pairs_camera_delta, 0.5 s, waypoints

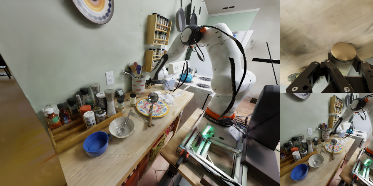R 113 -86 1137, -26 60 76, -94 1 -33, 46. Camera 457, 5 -89 -45

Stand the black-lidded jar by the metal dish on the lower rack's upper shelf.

position x=+15 y=-2 z=-54 rotation rx=-3.0 ry=+6.7 rz=+5.6 grip=-40
